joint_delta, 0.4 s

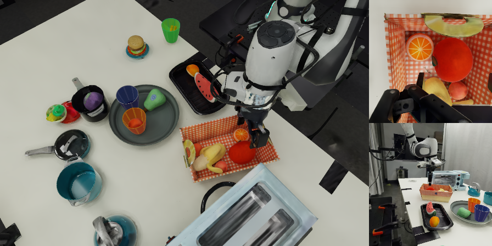R joints 34 17 -10 -133 22 157 31, 506 225 134, 9 15 -99, 43 89 17, 84. Camera 849 324 811, -31 -34 -89, -73 68 0

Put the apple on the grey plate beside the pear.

R505515503507508513509501
